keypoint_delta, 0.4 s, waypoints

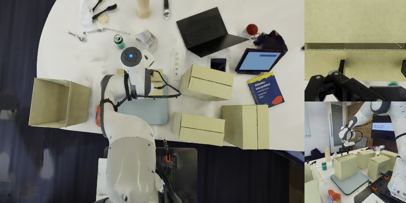R -52 807 175, 2 100 2, -100 2 1, 88. Camera 1107, 2 100 4, 100 -2 0

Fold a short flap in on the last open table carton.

R488482513495502497495498488
